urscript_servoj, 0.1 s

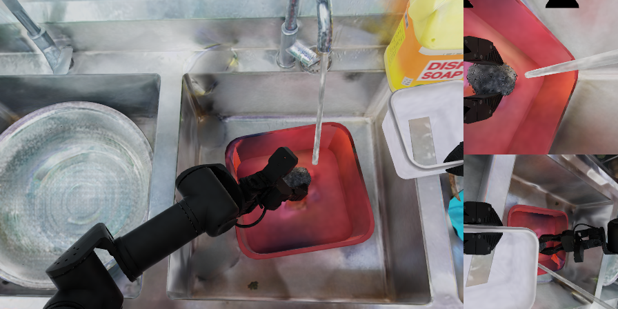R joints -11 -75 12 -91 -22 -9 87, 405 -350 349, -3 59 -81, 98 18 10, 10. L joints -35 21 -64 -84 41 45 6, 455 -77 87, 40 -46 -79, -76 -65 -1, 43. Camera 145 13 1100, 35 7 -93, 2 -100 -7
servoj([-0.1856, -1.3031, 0.2098, -1.5856, -0.3889, -0.1534, 1.5129]) # right
rq_move(231) # right
servoj([-0.6136, 0.3615, -1.1106, -1.4665, 0.7182, 0.7783, 0.1035]) # left
rq_move(154) # left

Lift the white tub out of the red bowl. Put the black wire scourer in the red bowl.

servoj([-0.1861, -1.3017, 0.2159, -1.5854, -0.3820, -0.1463, 1.5117]) # right
rq_move(255) # right
servoj([-0.5999, 0.3306, -1.1333, -1.3889, 0.6875, 0.7198, 0.0840]) # left
rq_move(255) # left
